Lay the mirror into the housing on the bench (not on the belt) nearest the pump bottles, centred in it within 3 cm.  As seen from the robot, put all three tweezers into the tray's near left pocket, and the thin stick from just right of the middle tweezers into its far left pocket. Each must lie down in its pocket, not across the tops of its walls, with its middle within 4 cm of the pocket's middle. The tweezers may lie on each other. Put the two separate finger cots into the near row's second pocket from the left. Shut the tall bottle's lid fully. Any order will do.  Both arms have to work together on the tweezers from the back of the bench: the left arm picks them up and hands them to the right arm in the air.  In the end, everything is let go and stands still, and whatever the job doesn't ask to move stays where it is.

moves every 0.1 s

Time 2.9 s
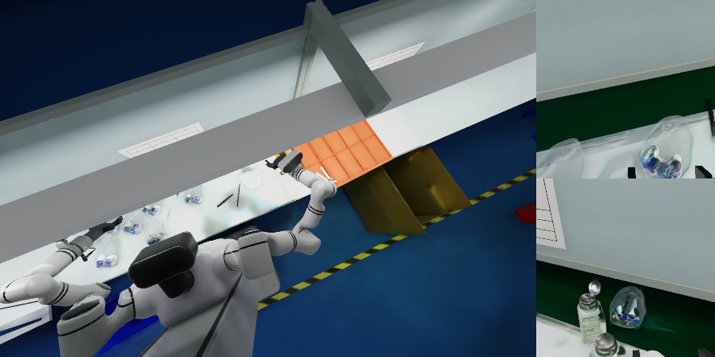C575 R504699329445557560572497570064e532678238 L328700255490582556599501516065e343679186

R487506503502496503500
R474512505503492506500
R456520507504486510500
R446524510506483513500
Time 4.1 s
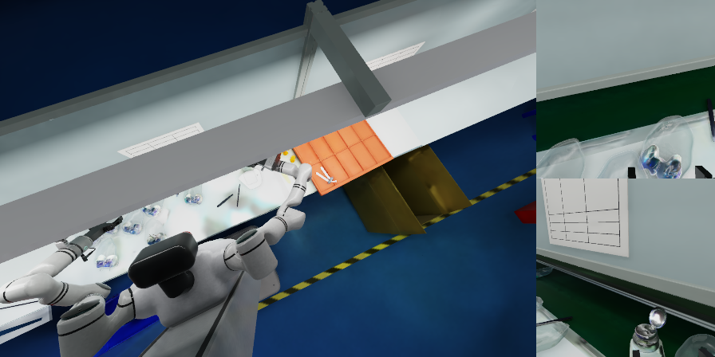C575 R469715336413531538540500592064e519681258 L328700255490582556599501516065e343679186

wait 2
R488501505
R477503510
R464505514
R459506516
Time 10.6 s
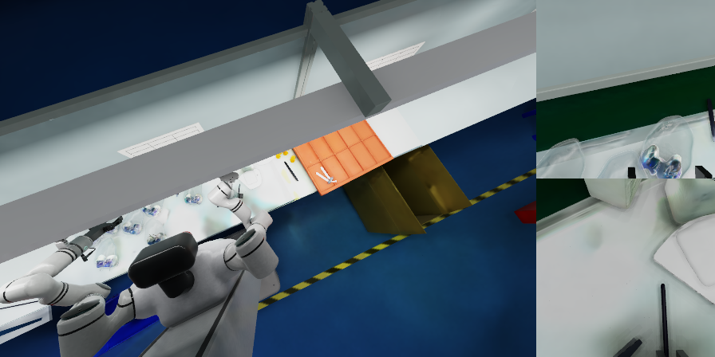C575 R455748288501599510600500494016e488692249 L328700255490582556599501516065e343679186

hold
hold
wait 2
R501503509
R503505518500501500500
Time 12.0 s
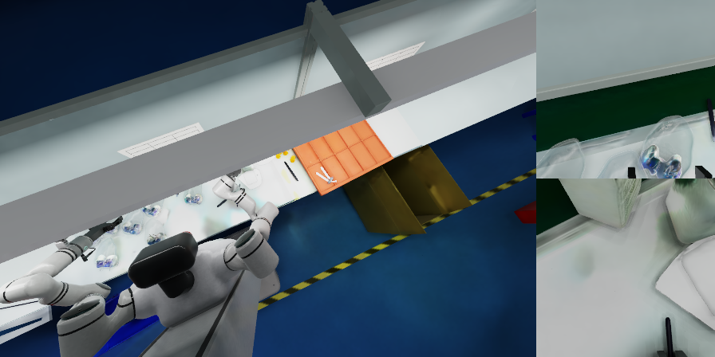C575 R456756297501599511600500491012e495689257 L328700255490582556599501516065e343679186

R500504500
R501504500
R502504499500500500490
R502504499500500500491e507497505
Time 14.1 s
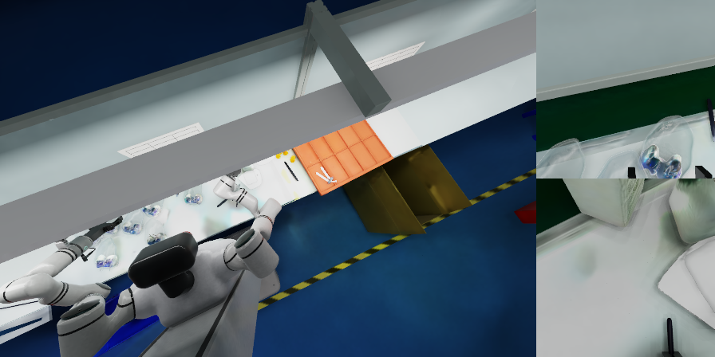C575 R456756297501599511600500492005e498686261 L328700255490582556599501516065e343679186

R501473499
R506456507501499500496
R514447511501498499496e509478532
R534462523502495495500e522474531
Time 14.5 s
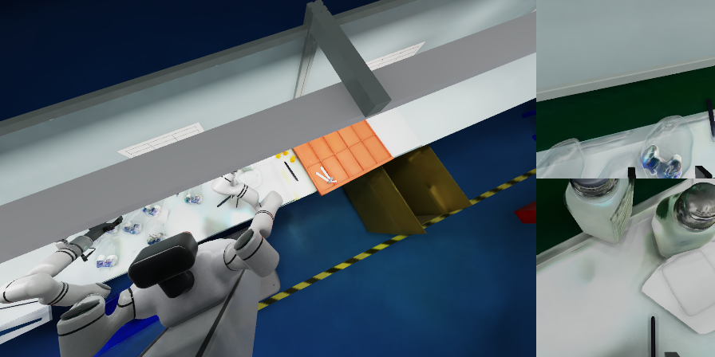C575 R461740299502599510600499495000e500682268 L328700255490582556599501516065e343679186

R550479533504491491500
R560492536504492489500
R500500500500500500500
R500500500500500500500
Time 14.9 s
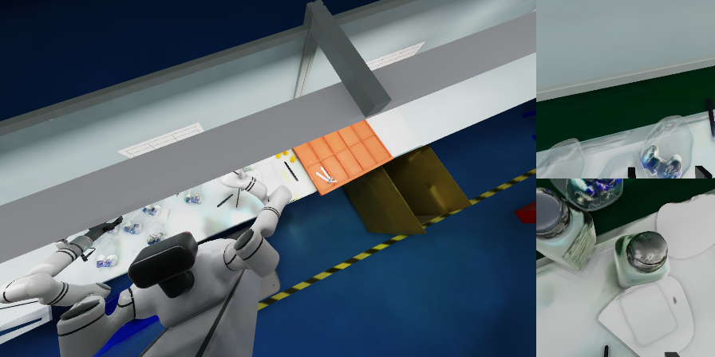C575 R473737306509599513600491501000e508676272 L328700255490582556599501516065e343679186

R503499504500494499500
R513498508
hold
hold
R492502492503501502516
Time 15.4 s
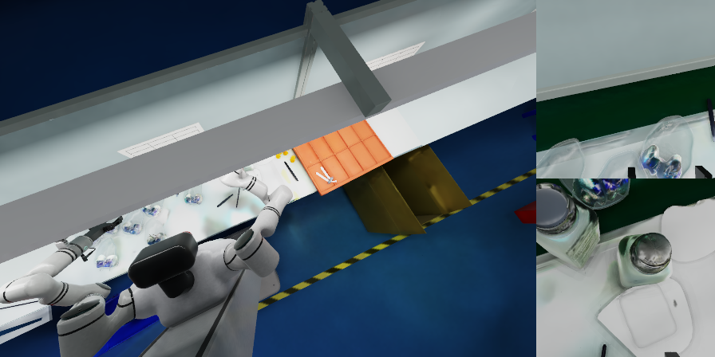C575 R474737307510598515599490503001e508677272 L328700255490582556599501516065e343679186

R484504483506503503516
R473511469508505504513
R466516462510506504500
R465519459510506505500e488518476
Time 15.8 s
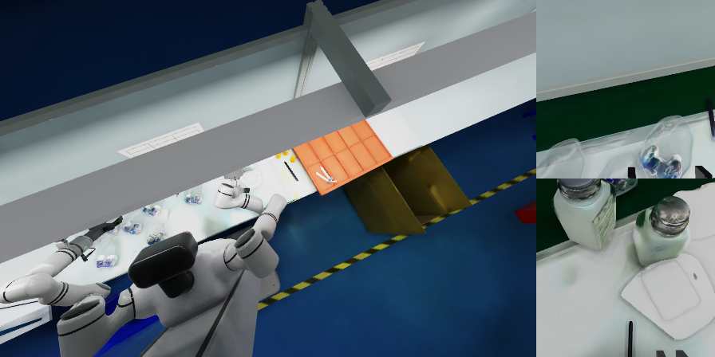C575 R464742294507596527600494493015e504684263 L328700255490582556599501516065e343679186

R467520462510506506500e490513480
R476515475507503504500
R481511482505502503500
R491505493503502502500
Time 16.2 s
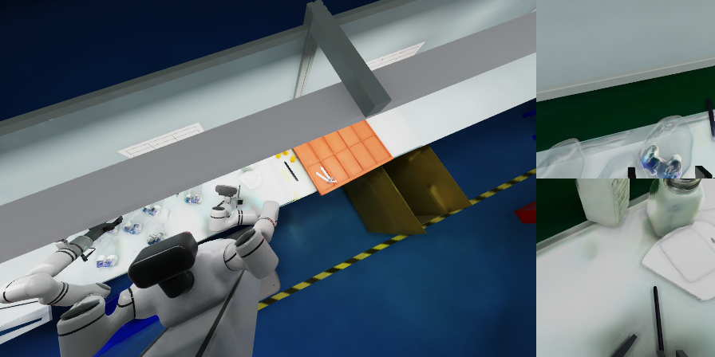C575 R456748284504593535599500488015e501688257 L328700255490582556599501516065e343679186

R496502497e499499504
Re500497507
hold
hold
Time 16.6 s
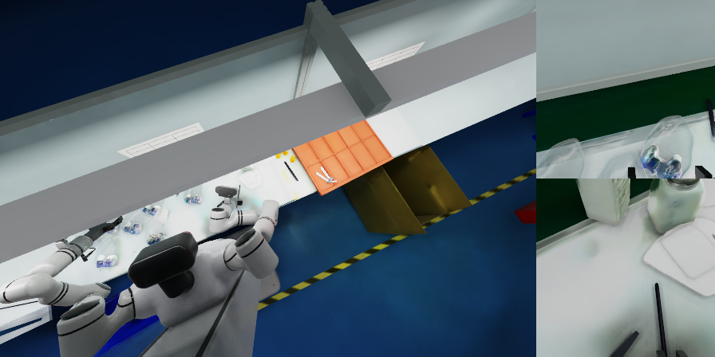C575 R455748284504593536599501487015e501687258 L328700255490582556599501516065e343679186

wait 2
R500501509
R502503517
R504507521
R504510520500500499500e507486523
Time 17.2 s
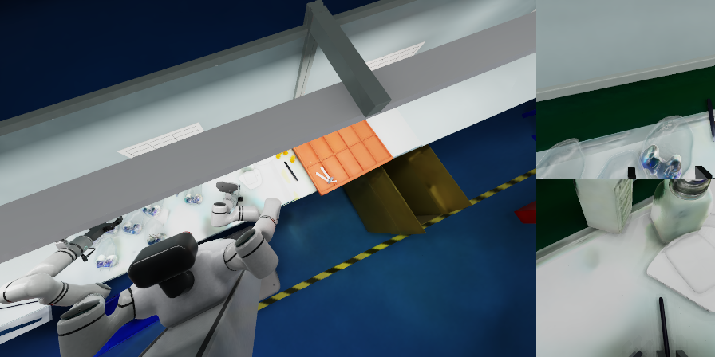C575 R455750290503594535599501487015e503686260 L328700255490582556599501516065e343679186

R503513512e505486523
R503514507
R501511501
R501506500
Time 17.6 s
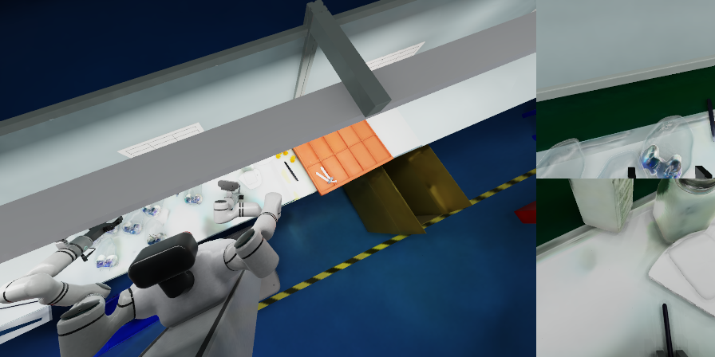C575 R456754293504593536599500488015e505683265 L328700255490582556599501516065e343679186

R500504500500500500494e500490515
R500504500500500500494e499488518
R501502503
R501503501
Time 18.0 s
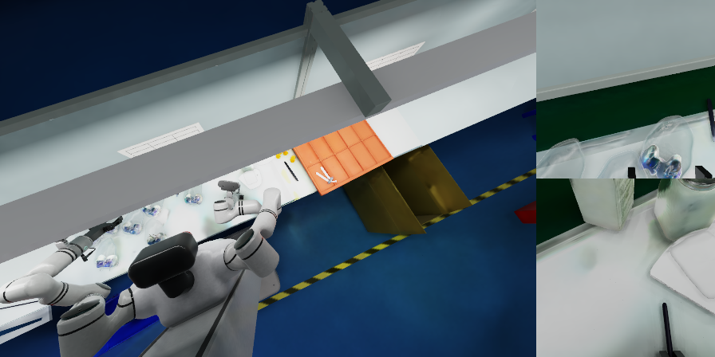C575 R456756293504593536599501488009e504680269 L328700255490582556599501516065e343679186

R501503500500500499490
R501502500500500499491e499496506
Re499496506
hold
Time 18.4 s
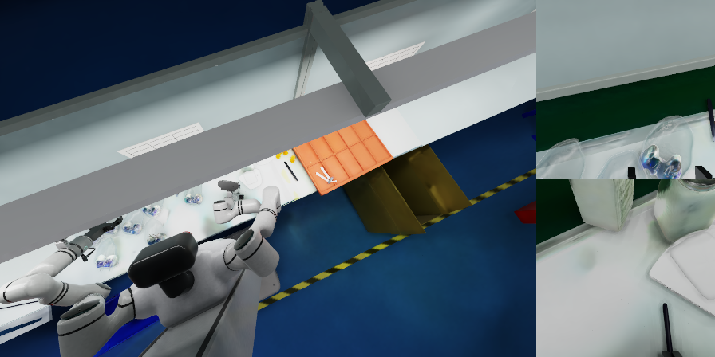C575 R456756293505593536599500488005e504679270 L328700255490582556599501516065e343679186

R500501499
R500501499
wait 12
R501487499
R500473499
R509456507501499499496
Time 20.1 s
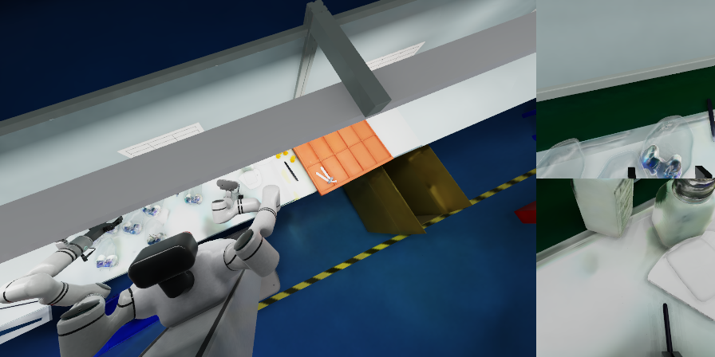C575 R456748292504593535599500488005e505677272 L328700255490582556599501516065e343679186

R518448512501498498496
R538465526502494494496
R552485534502491492496
R562495538502492491496
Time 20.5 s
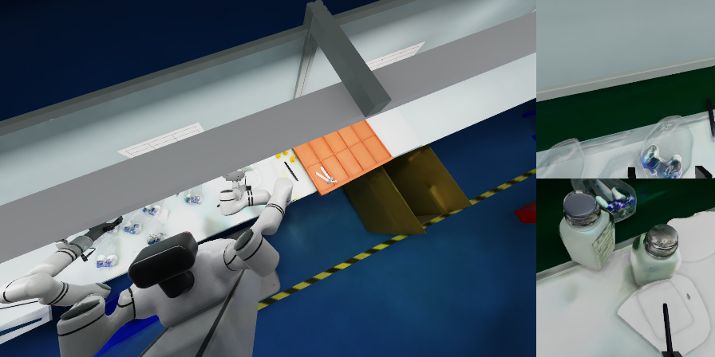C575 R471737303507592537600493500005e516667276 L328700255490582556599501516065e343679186

R562498539502493491496
R562499539502493491496
R561499538502493491496e538473482
R561499537502493491496e532477480
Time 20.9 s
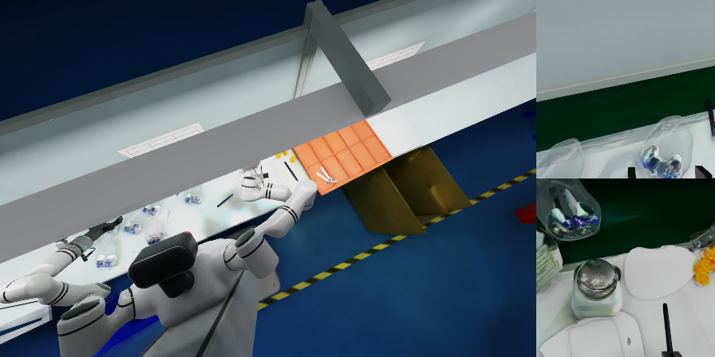C575 R494737319513590541597480513005e533655272 L328700255490582556599501516065e343679186

R560500535502493492496
R560499536502493492496
R560499537502493492496
R559499537502493492496
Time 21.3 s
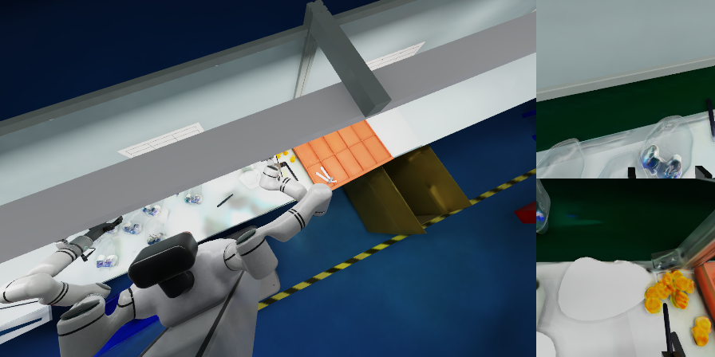C575 R518737334518587546592468525005e541646266 L328700255490582556599501516065e343679186

R558499536502493492496e507491493
R557499536502493493496e504496495
R556500536502493494496
R554499535502494493496
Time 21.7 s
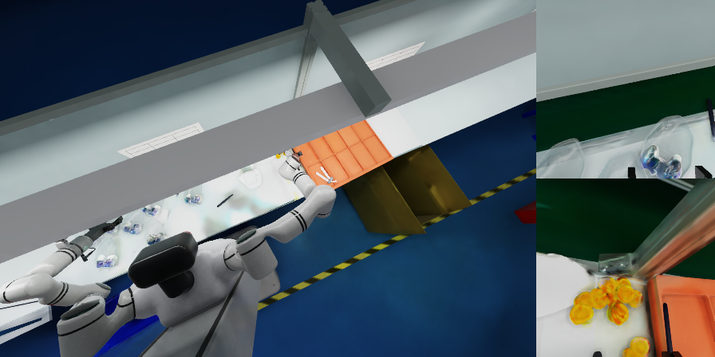C575 R543738349522584550583457536005e543643265 L328700255490582556599501516065e343679186

R549498534502494494496
R534498527502495496496
R523499520502498498496
R508500511
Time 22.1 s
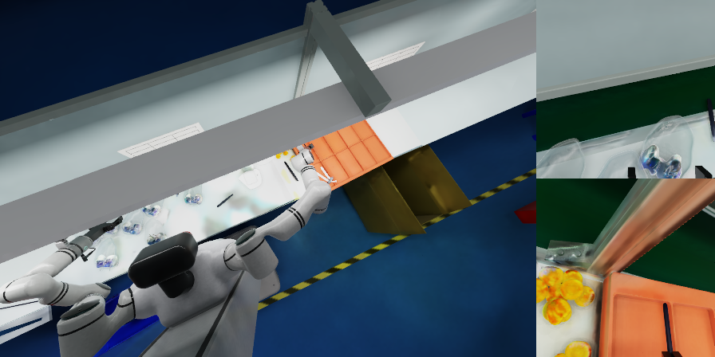C575 R557737358524581553577451541005e541644269 L328700255490582556599501516065e343679186

R500500504
R496500502
R497499501
R498499501
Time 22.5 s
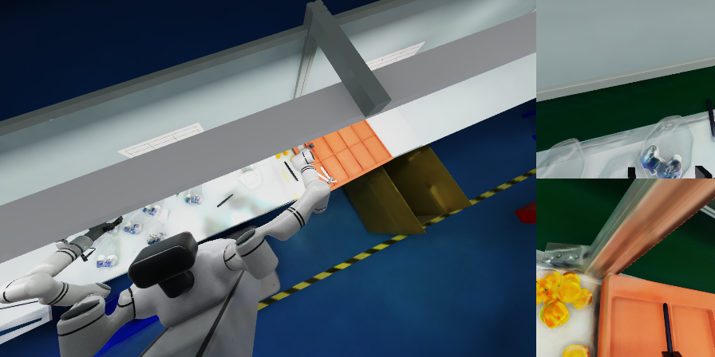C575 R557737359524581553577451540005e540644269 L328700255490582556599501516065e343679186

Re500504499
hold
hold
hold
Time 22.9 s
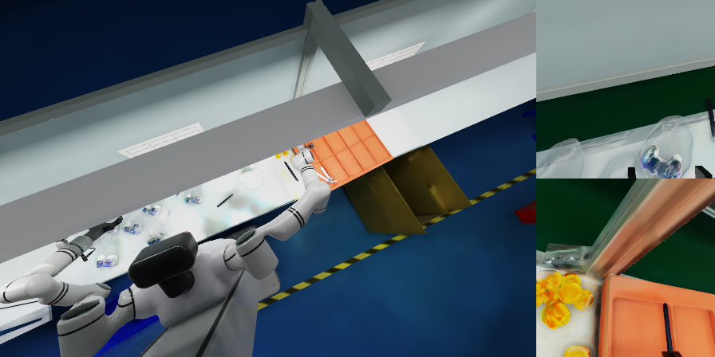C575 R556737359524581553577451540005e540645269 L328700255490582556599501516065e343679186

hold
hold
hold
hold
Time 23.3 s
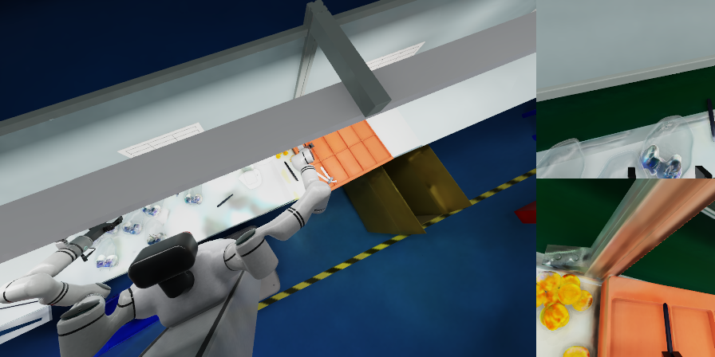C575 R556737359524581553577451540005e540646269 L328700255490582556599501516065e343679186

hold
R501511500498500503496
R502521500497500506496
R498522501498502505496
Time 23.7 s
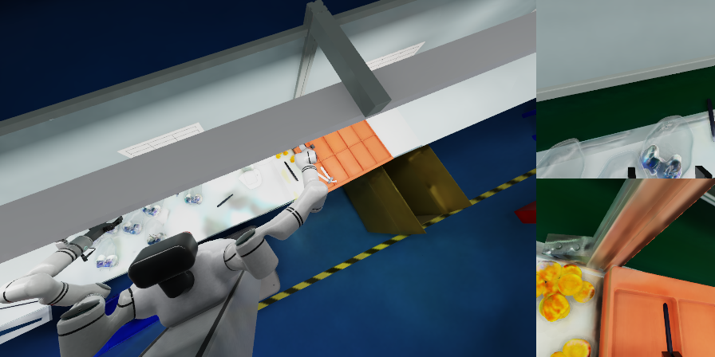C575 R558742358521584551579455542005e538649270 L328700255490582556599501516065e343679186

R495519502500502503496
R494514502
R497510501
R498504502501499500514
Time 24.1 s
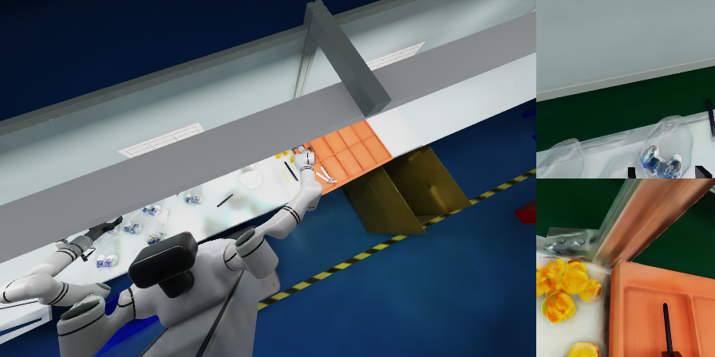C575 R557747359520584550580456541006e535653271 L328700255490582556599501516065e343679186

R498501502501500500513
R499500501500500500510
hold
hold
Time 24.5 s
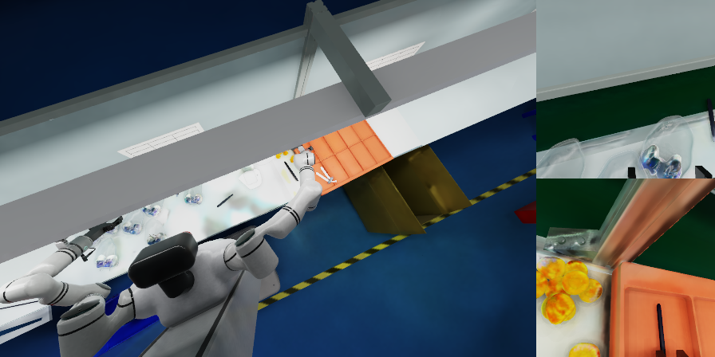C575 R557748359520584551579456542016e535653271 L328700255490582556599501516065e343679186

hold
hold
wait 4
R500487499501506503500
R500473499503512506500
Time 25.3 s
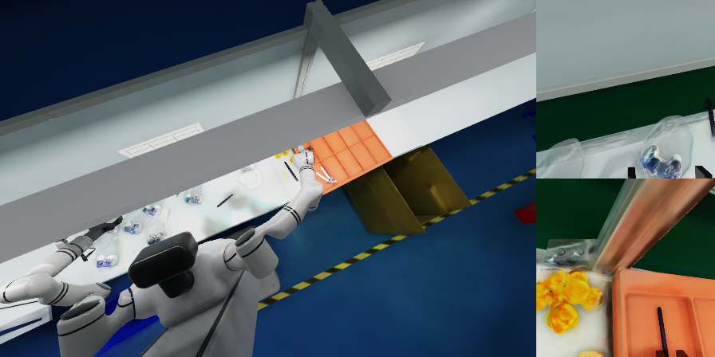C575 R556746359519584550583459537016e536652271 L328700255490582556599501516065e343679186

R492468497505518507521
R481472492505523509521
R462487487505523510514
R451499483506525510500
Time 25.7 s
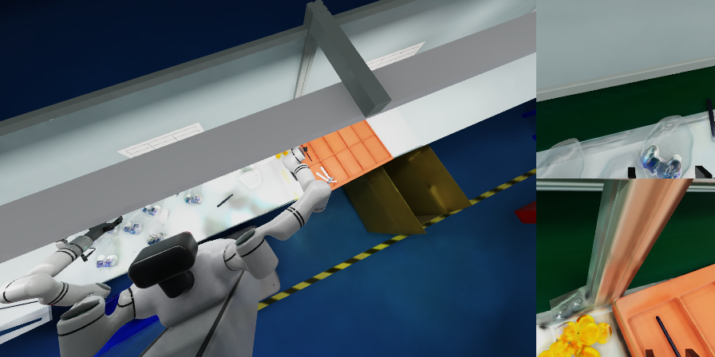C575 R544737355524583550596474498037e539646269 L328700255490582556599501516065e343679186

R442509480506524510500
R440510482506524511500e481538503
R443514483506524512500e475543503
R446520482505523512500
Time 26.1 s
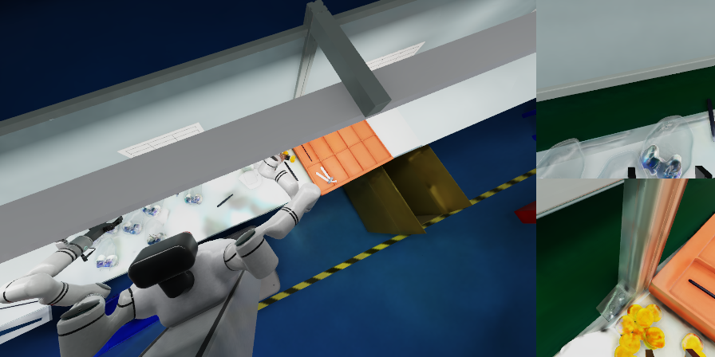C575 R524740349528583548593490464037e533657270 L328700255490582556599501516065e343679186

R459519486503517508500
R469514492503511506500
R486508497502506503500
R496503499
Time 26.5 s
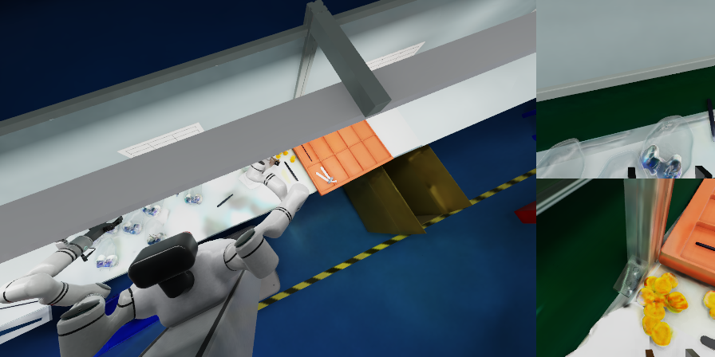C575 R511746344528584546585501447037e525666271 L328700255490582556599501516065e343679186

hold
hold
hold
R514500501
R527500502
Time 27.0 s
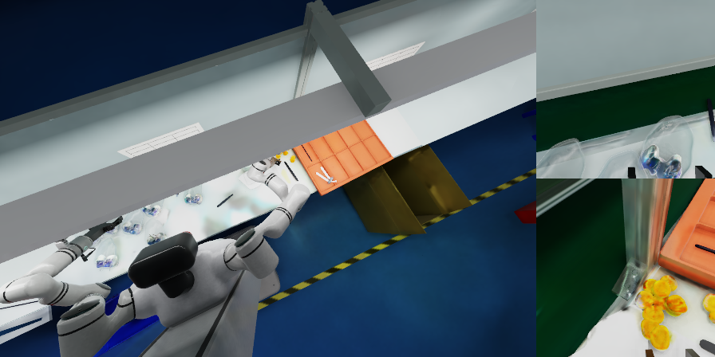C575 R513746345528584546585501447037e526666270 L328700255490582556599501516065e343679186

R538500501
R539500502
R539501502
R538501502
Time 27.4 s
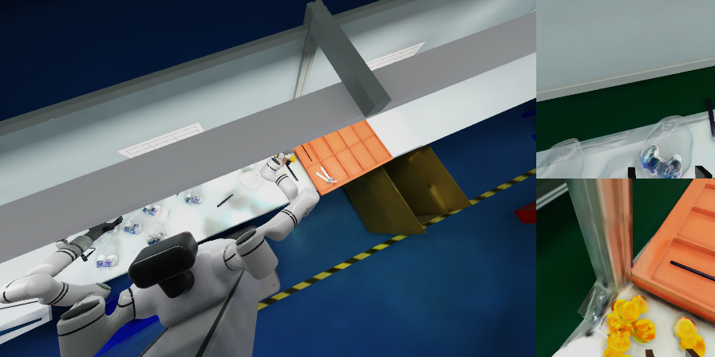C575 R528746346528584546585501447037e533663267 L328700255490582556599501516065e343679186

R535504501
R532507501
R518515500
R507521500e492515496
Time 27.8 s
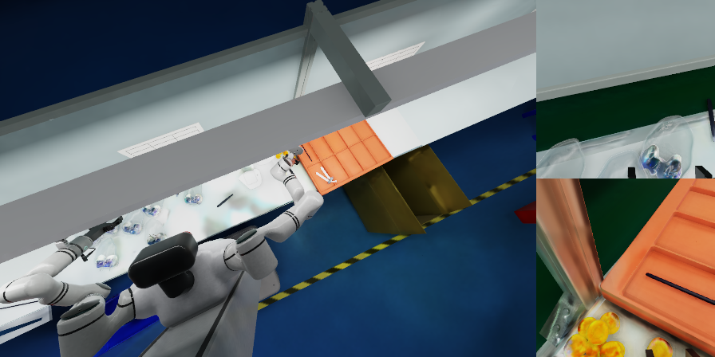C575 R539750347529584546584500446037e535662264 L328700255490582556599501516065e343679186

R498518499e492514497
R498510498
R500504499500499499488
R500503500500499499488
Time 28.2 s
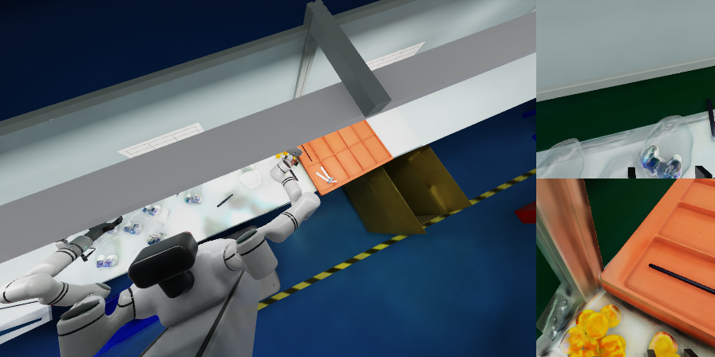C575 R538754347529584546585500447030e533665263 L328700255490582556599501516065e343679186

R500503499500500500466
R500501500500500500473
R500500500500500500479
R501500500500500500479
R500500500500500500479
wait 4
R500486500
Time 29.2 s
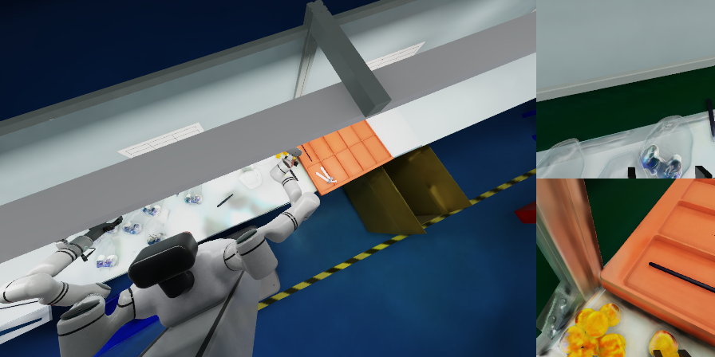C575 R538754346529584546585500447021e534664263 L328700255490582556599501516065e343679186

R500471500
R512456498
R523449493
R546467486500502498490
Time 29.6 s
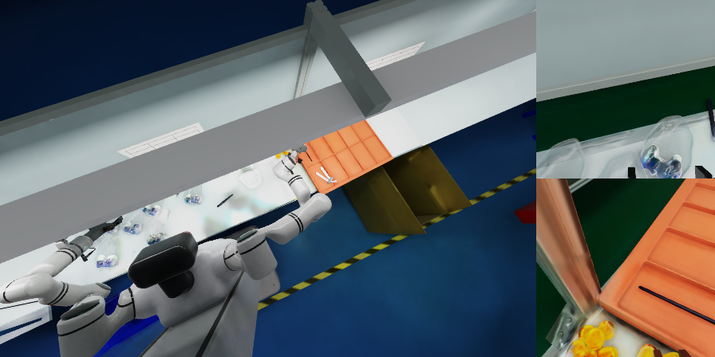C575 R543738345528584547585501447021e541656260 L328700255490582556599501516065e343679186

R561488480501503498490e521487470
R569501474500504499490e518493466
R567502475500504500490
R566501476501504500490
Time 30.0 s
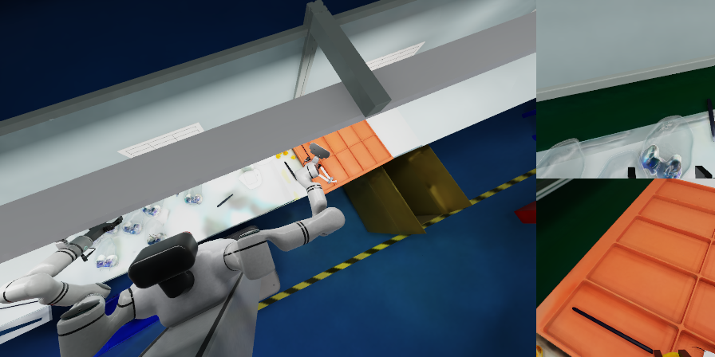C575 R569737336531583546583500444021e548651249 L328700255490582556599501516065e343679186

R566500477501504499490
R564500477501504499490
R562499478502504500490
R549507483502504501490
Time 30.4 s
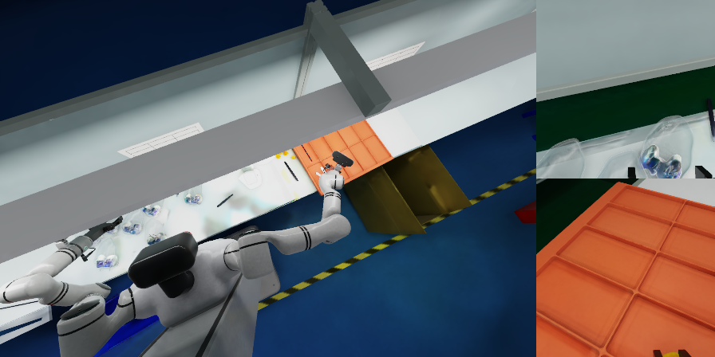C575 R595737327534582546581498442021e550649244 L328700255490582556599501516065e343679186

R535516488502504501490
R513524496
R503526499
R497520502
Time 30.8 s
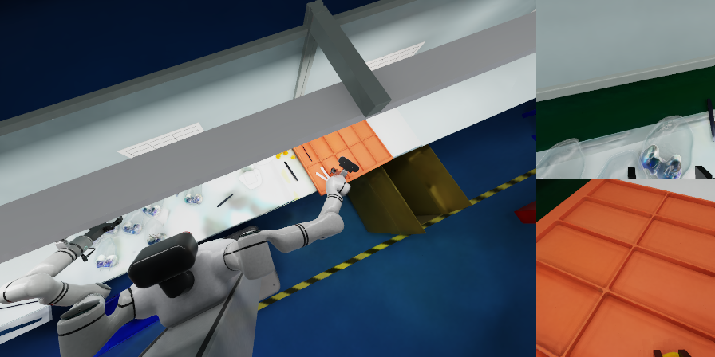C575 R602746324535582546580499440021e547655247 L328700255490582556599501516065e343679186

R497513502
R499505502500500500514
R499502501500500500512
R499500501500500500510
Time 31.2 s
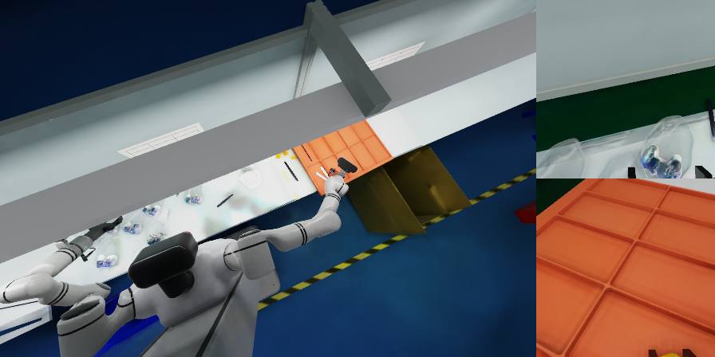C575 R602748325535582546580500440031e546657248 L328700255490582556599501516065e343679186

hold
hold
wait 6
R500487500500502500500
R500475500500504500500
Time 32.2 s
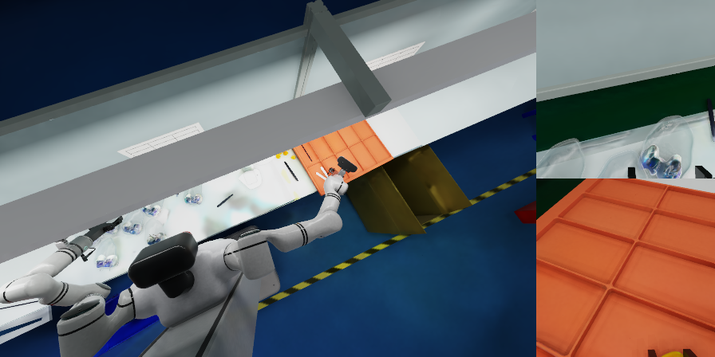C575 R600745325535582545578501437032e547655248 L328700255490582556599501516065e343679186

R488469504499505499505
R472470507499508499505
R455483515499506498500
R450496516498506498500
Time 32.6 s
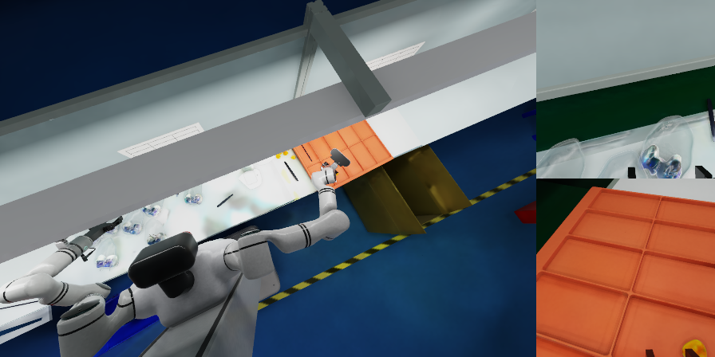C575 R589737328539582541570502429036e550647247 L328700255490582556599501516065e343679186

R443503518498506499500
R441503520499507500500
R439505519499507500500
R438505519500507501500e470526533
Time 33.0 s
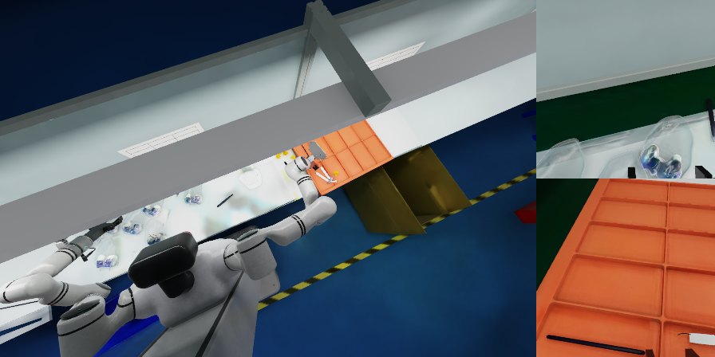C575 R566738335545583534561500421036e543654259 L328700255490582556599501516065e343679186

R438506520500507501500e464526534
R438508519499507501500
R441513517499507501500
R446516516499507501500
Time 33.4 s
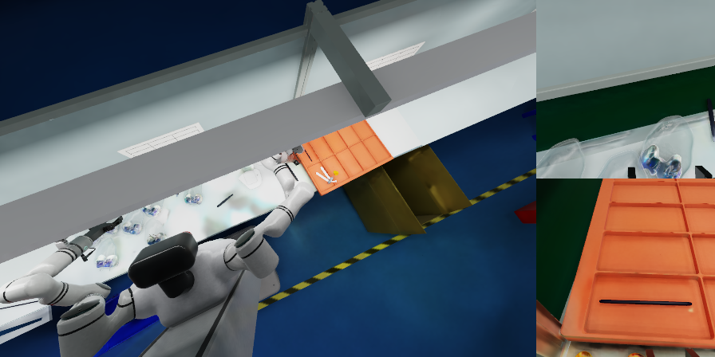C575 R541742343548583528550500413037e526663274 L328700255490582556599501516065e343679186

R460516510499505501500
R470513508
R487508503
R494503501
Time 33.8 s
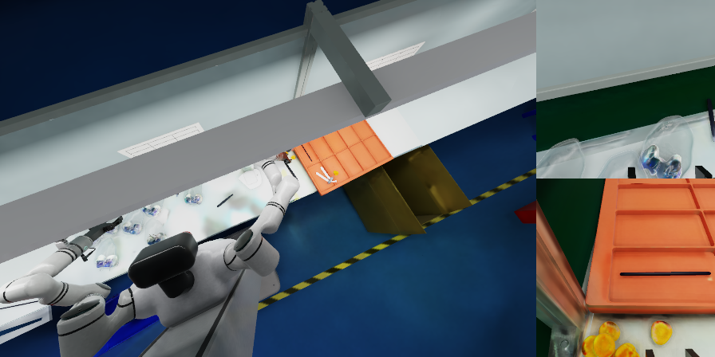C575 R531746346548584526548500412037e515665279 L328700255490582556599501516065e343679186

hold
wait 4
R511501504500501500500
R521502510
R522506512
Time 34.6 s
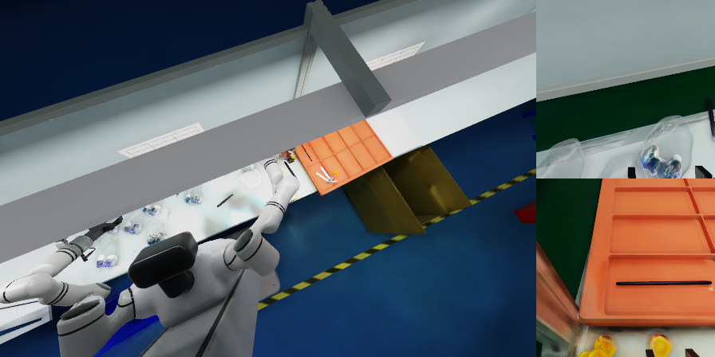C575 R535747347549584525547499412037e515664280 L328700255490582556599501516065e343679186

R517510511
R509516507
R503519504
R499514502
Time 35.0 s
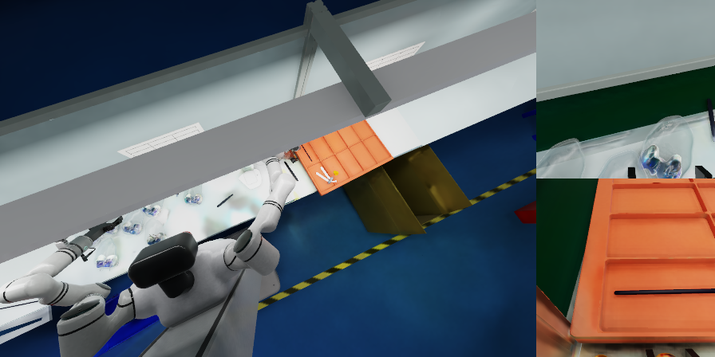C575 R541752350549584526546500411037e511665281 L328700255490582556599501516065e343679186

R499507502
R499504502500500500489
R498503501500500501489
R497501501500500501467
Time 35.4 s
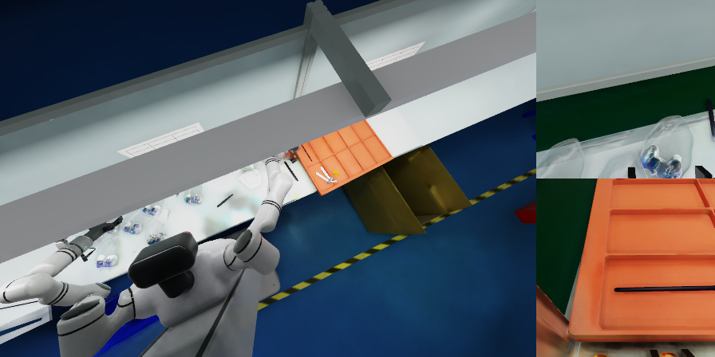C575 R541755351548584525546500411024e509665282 L328700255490582556599501516065e343679186

R498501501500500500472
R499500501500500500479
R499500501500500500479
R499500501500500501479
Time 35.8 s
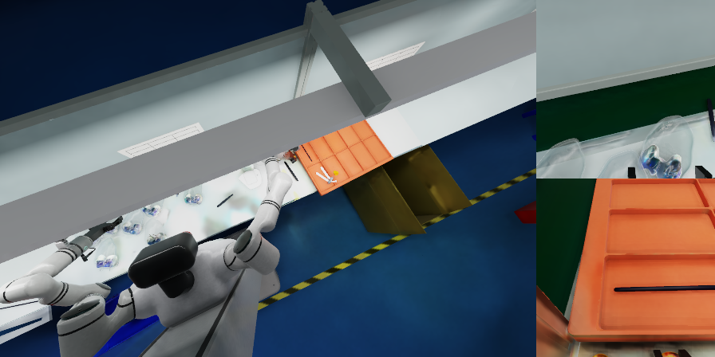C575 R541755351549584525546500411021e508665282 L328700255490582556599501516065e343679186

hold
hold
hold
hold
R500487500
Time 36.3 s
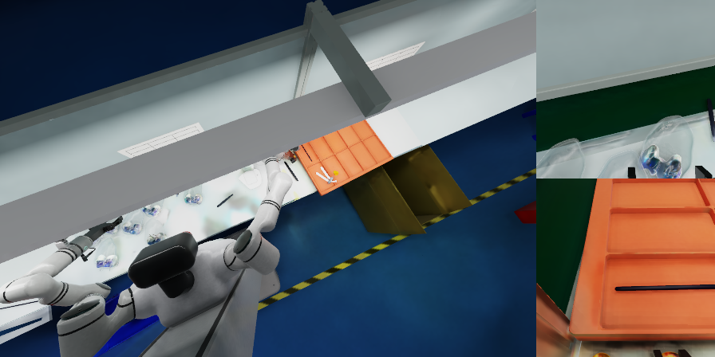C575 R540754351548584525546500411021e510664282 L328700255490582556599501516065e343679186

R500474500
R511458498
R519449494500500499490
R542465488501497498490
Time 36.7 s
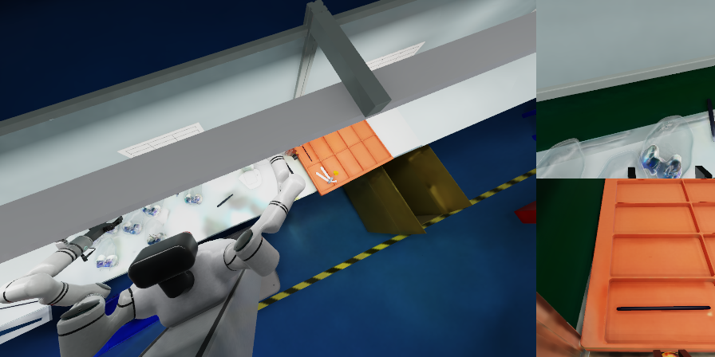C575 R543738350546584527549501413021e521660279 L328700255490582556599501516065e343679186

R559486481501496498490
R569499474499497497490
R566499478500496498490
R564500478501496499490
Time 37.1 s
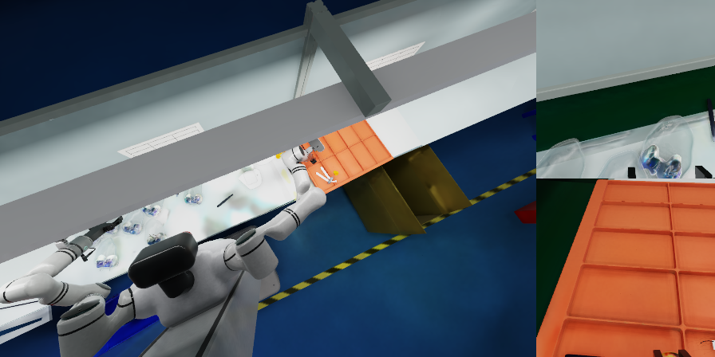C575 R568737343546583531555501417021e537657267 L328700255490582556599501516065e343679186

R565500477501496498490
R563501477500497498490e516497474
R560501479500497499490e511499480
R544511484501498500490
